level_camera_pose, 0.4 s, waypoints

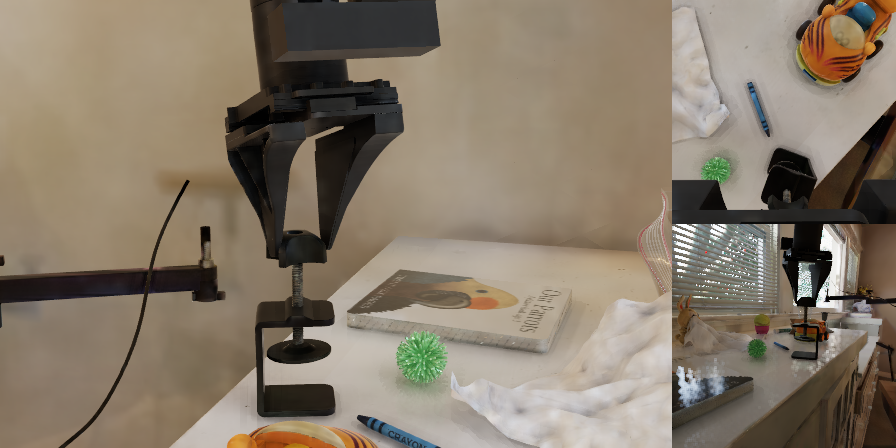R -25 129 566, 12 97 -21, -92 3 -39, 35. Camera 253, 0 21 98, 100 0 0
R494532391512597479408503461035

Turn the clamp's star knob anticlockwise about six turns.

R492532391519597489457498410035
